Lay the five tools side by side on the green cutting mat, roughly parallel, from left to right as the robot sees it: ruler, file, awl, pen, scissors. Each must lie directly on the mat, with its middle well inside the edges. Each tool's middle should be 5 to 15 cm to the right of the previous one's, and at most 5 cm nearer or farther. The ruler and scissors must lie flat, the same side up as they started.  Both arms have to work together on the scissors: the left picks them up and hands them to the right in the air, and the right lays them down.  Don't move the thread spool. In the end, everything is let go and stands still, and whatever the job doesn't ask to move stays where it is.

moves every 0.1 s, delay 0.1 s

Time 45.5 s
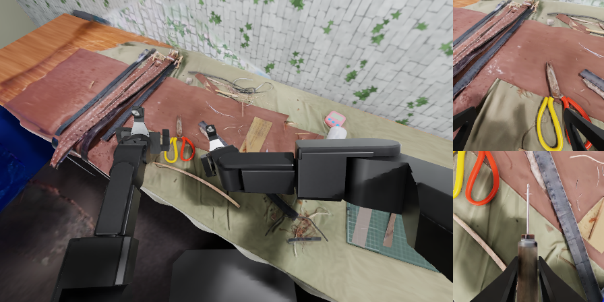C560 R495648325487591540594499533023e567578294 L438634347489556582599513504099e436608230

R517496490500502502490
R525497488500504501490
R521499489
R525505488499503500490
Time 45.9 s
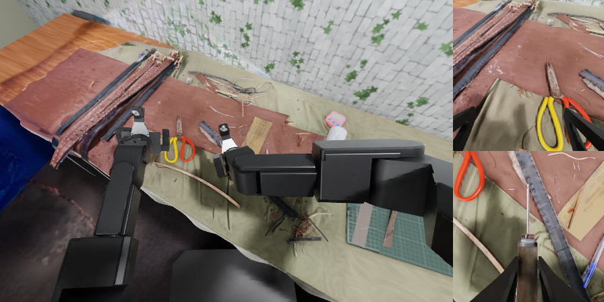C560 R504645323488590542596499530023e576577293 L438634347489556582599513504099e436608230

R526504485499504501490
R518503486498503502490
R525505488498504501490
R528503488499505501490
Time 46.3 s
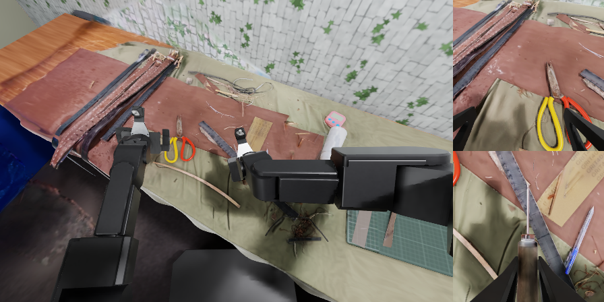C560 R514646320490590542597499525023e585578290 L438634347489556582599513504099e436608230

R519503487499504501490
R525505486499505500490
R527503486499505501490
R519503487499503501490
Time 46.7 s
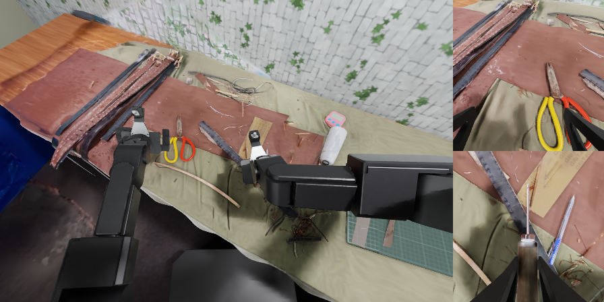C560 R523646318492590543598500520023e592578286 L438634347489556582599513504099e436608230

R527505488499504500490
R527503487499505501490
R520503487498504501490
R525505487498504500490
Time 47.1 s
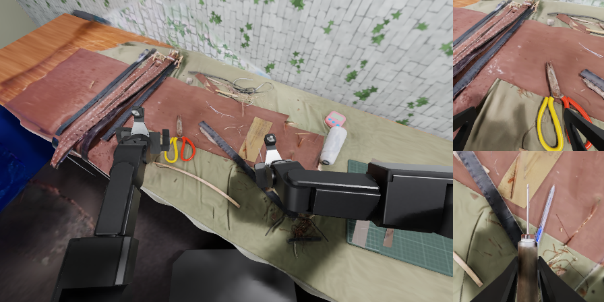C560 R534646315494590544599500514023e601578280 L438634347489556582599513504099e436608230

R528503487499505501490
R521504487498504501490
R526507485497505500490
R526504486498505501490
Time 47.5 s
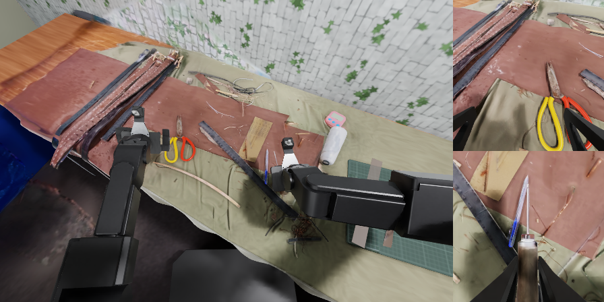C560 R544646313497589545600499508023e609577274 L438634347489556582599513504099e436608230

R519505485498504501490
R528506485498505500490
R528504486498505501490
R521504486498504501490
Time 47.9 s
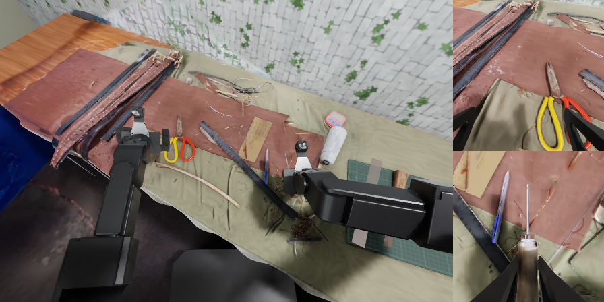C560 R552646310499589545600500503023e615576269 L438634347489556582599513504099e436608230

R527505487498505500490
R527504486498505501490
R521504486498504500490
R527505486498505499490
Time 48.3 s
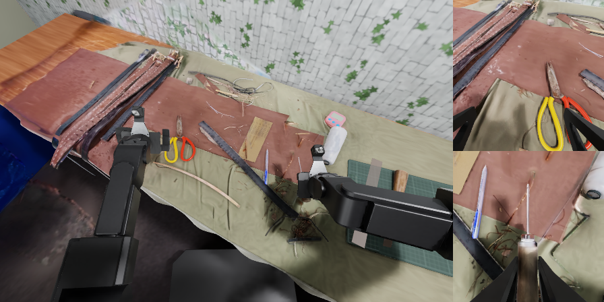C560 R563647307501590544600500498023e622574262 L438634347489556582599513504099e436608230

R527504486499505501490
R521504486498504501490
R529505486497505500490
R529504487498505501490
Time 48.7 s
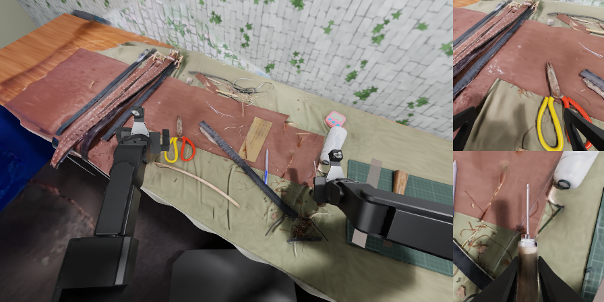C560 R572647304504590544600500492023e627570255 L438634347489556582599513504099e436608230

R523504488498504500490
R529505486498505499490
R529504487499506500490
R524506486498505499490
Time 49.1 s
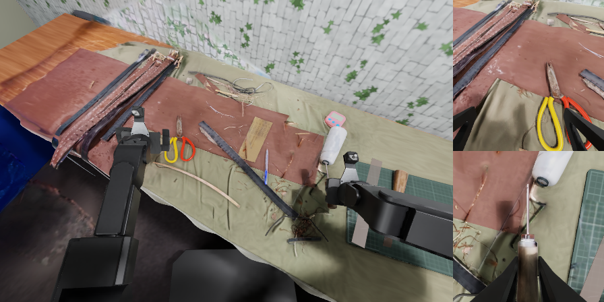C560 R581647302504590544599501487023e632566250 L438634347489556582599513504099e436608230

R530505487498505499490
R531505488499506501490
R529506487498505499490
R535506486497505497490
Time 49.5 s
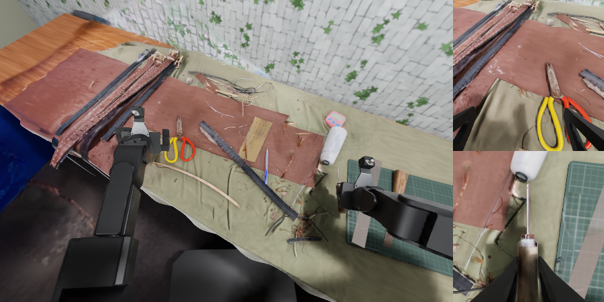C560 R590648299506590544598502482023e636562244 L438634347489556582599513504099e436608230

R534505487498506499490
R528507487498505499490
R534506487498505497490
R534506487499506499490
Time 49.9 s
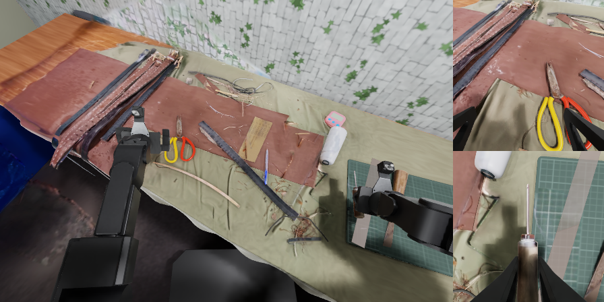C560 R600648296509590543597501477023e640557240 L438634347489556582599513504099e436608230

R528506487498505499490
R536505486497506497490
R535505487498506500490
R530505487498505498490
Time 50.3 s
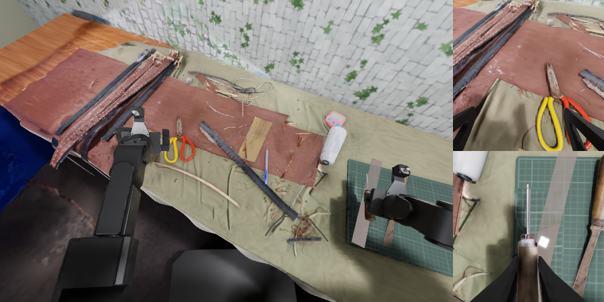C560 R609649294510590543596503472023e642552237 L438634347489556582599513504099e436608230

R537505486498506496490
R534505487499506500490
R529506486498505499490
R538504486498506496490
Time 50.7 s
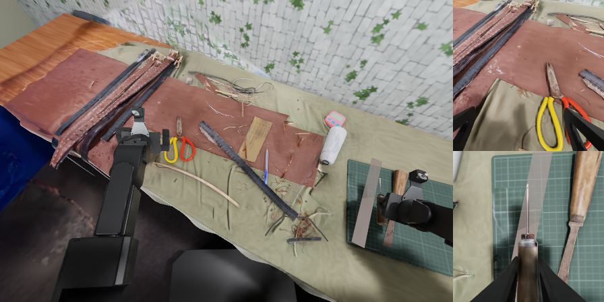C560 R621649290513590541594502466023e644547234 L438634347489556582599513504099e436608230

R536504488499506499490
R530504486497505498490
R537503486497506497490
R535504487499506500490
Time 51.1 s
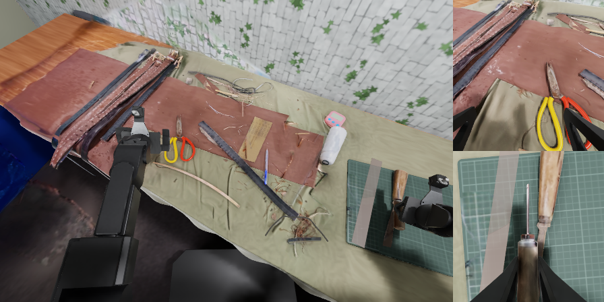C560 R629650288515590540592502461023e646543233 L438634347489556582599513504099e436608230

R532504486498505497490
R538505485498506496490
R535506488500506500490
R532506486498505498490
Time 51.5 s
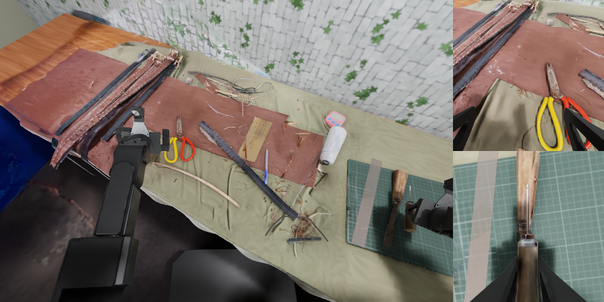C560 R637651286516590540590504457023e646541232 L438634347489556582599513504099e436608230

R533509486497505496490
R525514490499504499490
R526516489499505499490
R516520488498504499490
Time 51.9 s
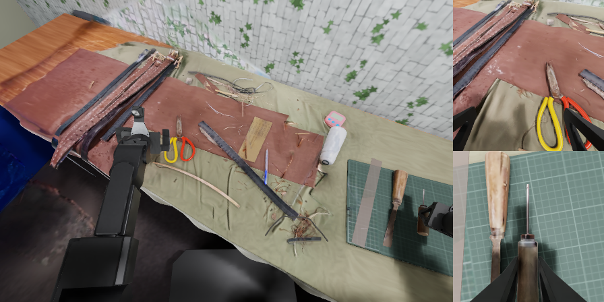C560 R648653284519590540588502453023e646541232 L438634347489556582599513504099e436608230

R506520491498502500490
R502518493
R503514495
R505512495
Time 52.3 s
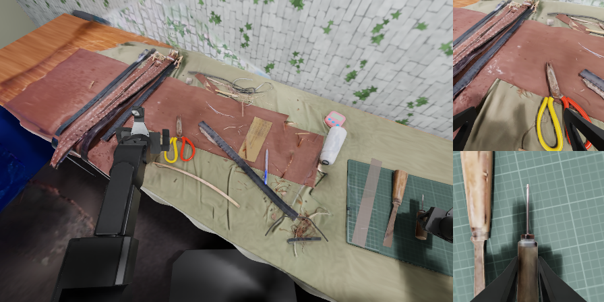C560 R650659282520590538587502451023e645545231 L438634347489556582599513504099e436608230

R504509497
R502509498
R502509499
R502511498
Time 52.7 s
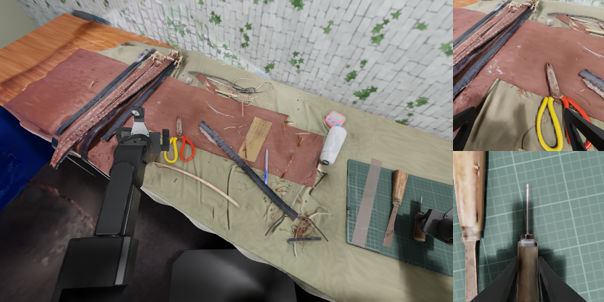C560 R650661281520590538587501451023e645547231 L438634347489556582599513504099e436608230

R502509498
R502506498
R503505497
R502505498
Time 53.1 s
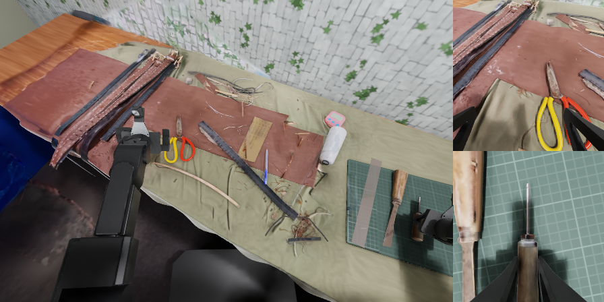C560 R650662281520590538587501451023e644549232 L438634347489556582599513504099e436608230

R502505497
R502505498499501499521
R502505498499501499521
R501505498500501499518
R501503497
R502501497
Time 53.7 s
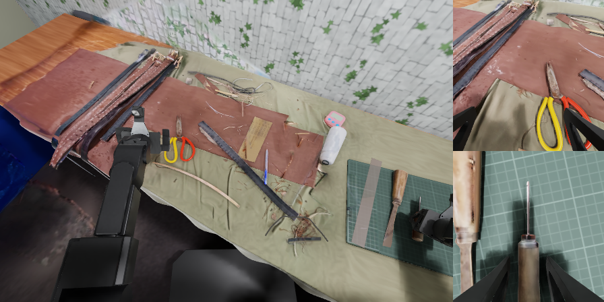C560 R650663281520590538587501451041e644550232 L438634347489556582599513504099e436608230

R502501497
R501501498
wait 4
R498482501
R496464502
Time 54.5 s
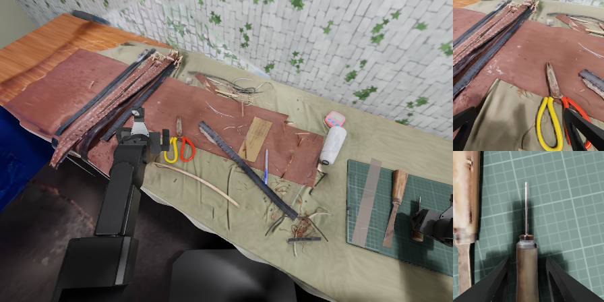C560 R651663281522590537587500450041e644548232 L438634347489556582599513504099e436608230

R477453511499498503500
R463452520499496503500
R449466523500496506500
R448475523501496507500
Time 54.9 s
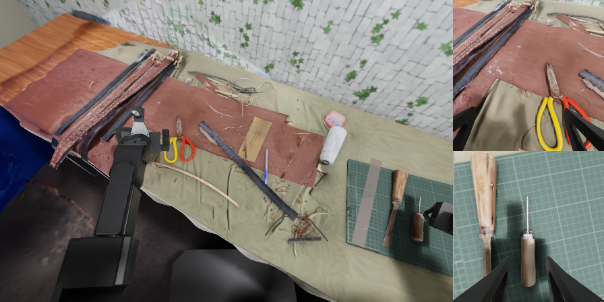C560 R647648282524591534587495451041e647537232 L438634347489556582599513504099e436608230

R468485516501497505500
R471490515500497504500
R471492515499498503500
R462493521500496504500
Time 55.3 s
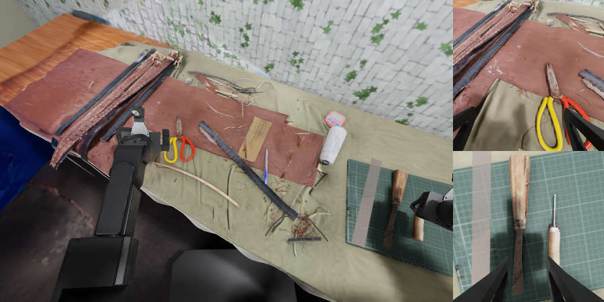C560 R636643287520593532588497453041e647537234 L438634347489556582599513504099e436608230

R457498518499495505500
R459501517499496505500
R461501516499496504500
R462502517499496504500
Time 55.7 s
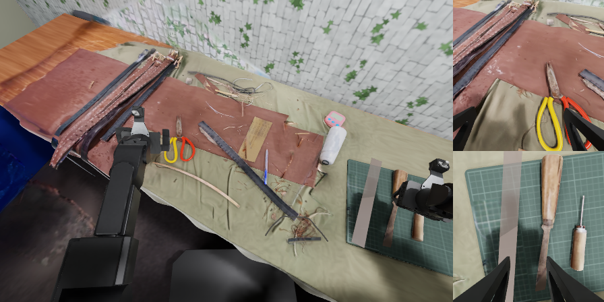C560 R624642293517594530590498457041e645543236 L438634347489556582599513504099e436608230

R461502516498496504500
R463502517498496503500
R462502517499495504500
R463503516499495504500
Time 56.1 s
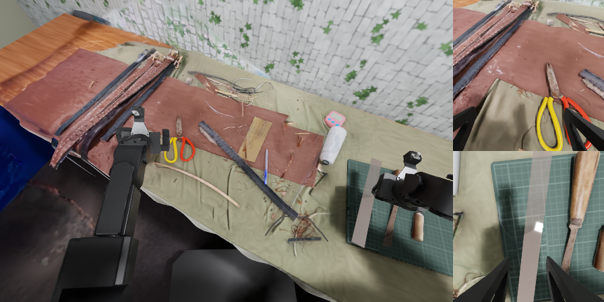C560 R613644298513595526592498460041e642551242 L438634347489556582599513504099e436608230

R465503515498496503500
R465502516498496503500
R466502517498496503500
R468503515498496502500
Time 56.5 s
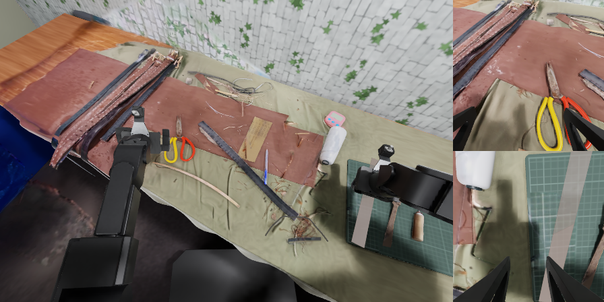C560 R600645303509597523594500465041e637558249 L438634347489556582599513504099e436608230

R469504515498496502500
R470504515497497502500
R471504516497497501500
R471503517498497501500
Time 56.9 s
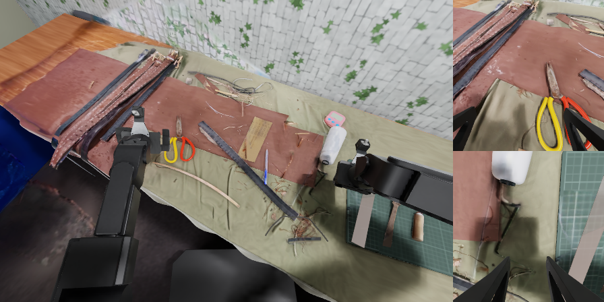C560 R588647308506598519595500469041e631563257 L438634347489556582599513504099e436608230

R470504516498497501500
R471504516498496501500
R471504516497496501500
R472504516497497501500
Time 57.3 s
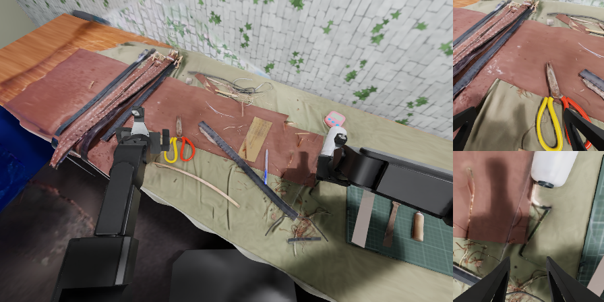C560 R576649313504599515597500474041e624567266 L438634347489556582599513504099e436608230

R472503517498497501500
R472503516498497501500
R473504516498497501500
R472504516497497500500
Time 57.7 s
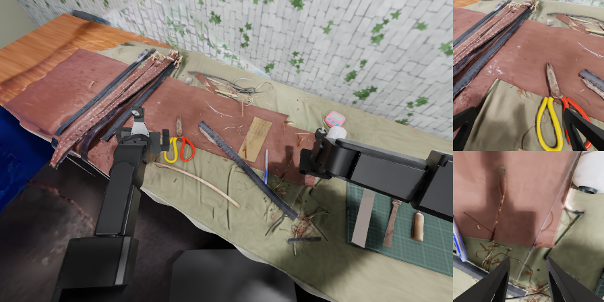C560 R565651318502599511598501478041e616570274 L438634347489556582599513504099e436608230

R473504516497497500500
R471503517498497501500
R473503516498497501500
R473504516497497500500
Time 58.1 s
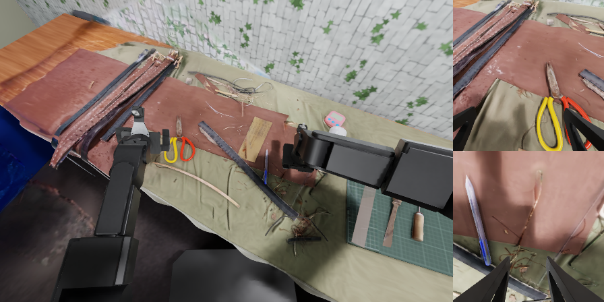C560 R554653322501600507598501482041e606572282 L438634347489556582599513504099e436608230

R473504516497497500500
R483502512
R487503509499499500500
R489505508498498500500
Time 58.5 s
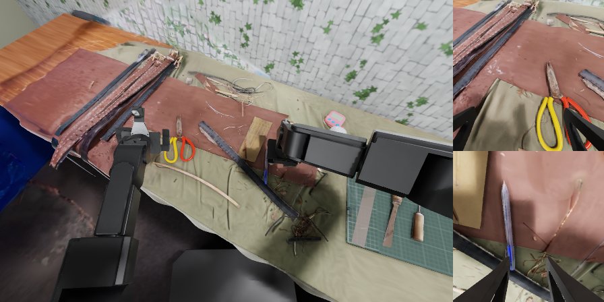C560 R544654327500600503599501485041e597573288 L438634347489556582599513504099e436608230

R487505510
R486502508
R491504505499499500500
R495505504
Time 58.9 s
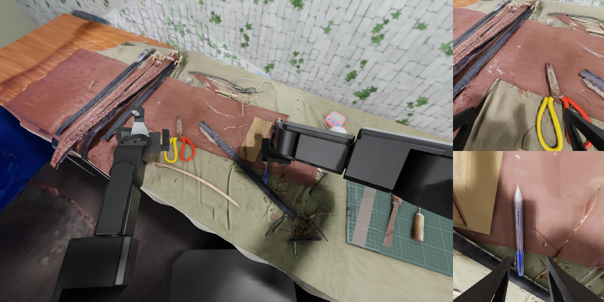C560 R540656329500600502599500487041e592573290 L438634347489556582599513504099e436608230

R496505505
R494504505499499501500
R494505504
R495504504
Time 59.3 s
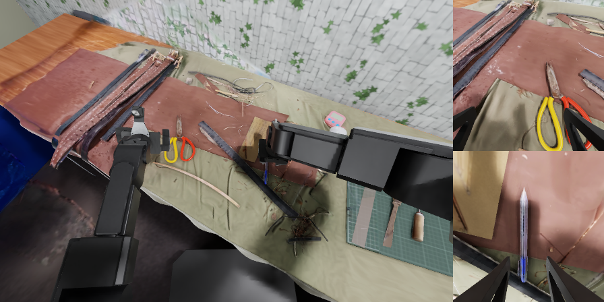C560 R539659330500600501599500488041e589574291 L438634347489556582599513504099e436608230

R495503504
R495501502
R498500501
R498499501
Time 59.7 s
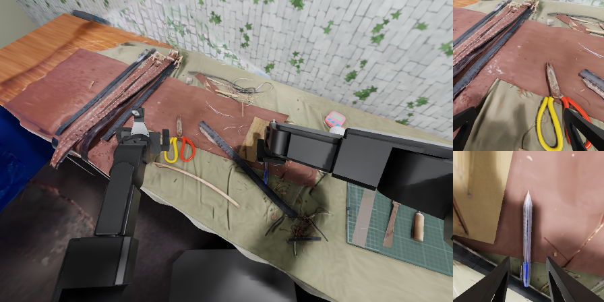C560 R538660330500600500599500488041e587574292 L438634347489556582599513504099e436608230

R498499501
hold
R498499501
R498499501
R498499501
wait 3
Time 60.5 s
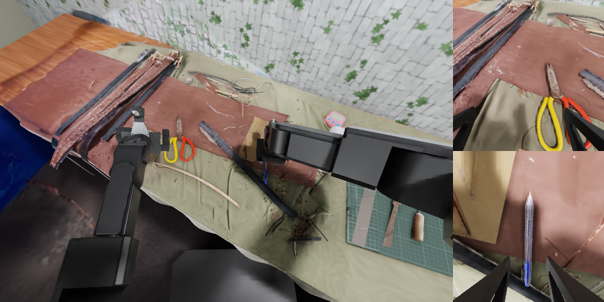C560 R537660331500600500599500488041e587574292 L438634347489556582599513504099e436608230

hold
R500503499500502500500
R500506499500504500500
R500509498499503500500
R500510497
R502510495
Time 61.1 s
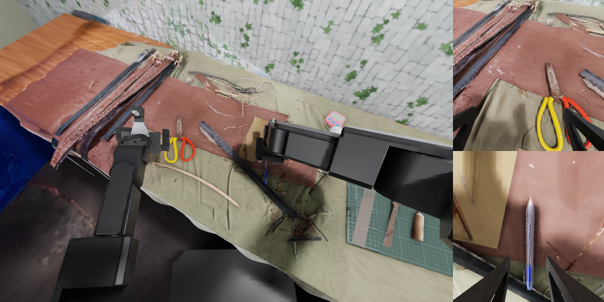C560 R537660332500600501599500486041e586575292 L438634347489556582599513504099e436608230

R501511494
R500512493
R500512493
R500511493
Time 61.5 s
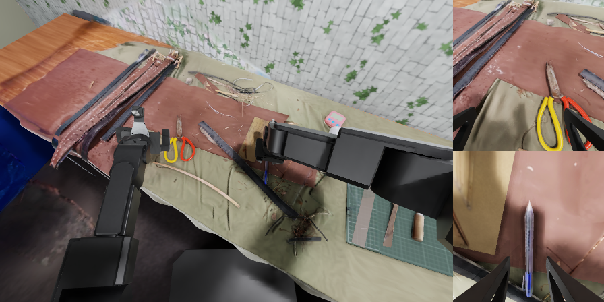C560 R537663333500600502599500486041e585575292 L438634347489556582599513504099e436608230

R501511493
R501512493
R500513492
R500512493
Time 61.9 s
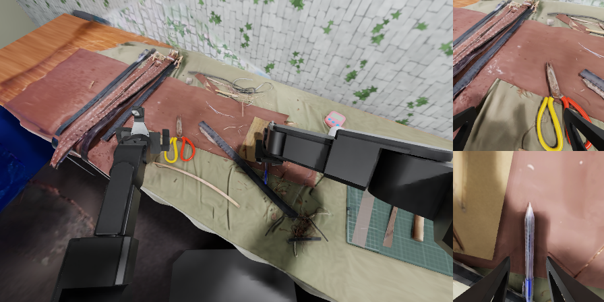C560 R537665333500600502599500486041e584576292 L438634347489556582599513504099e436608230

R500512493
R500512493
R500500500500500500500
R500500500
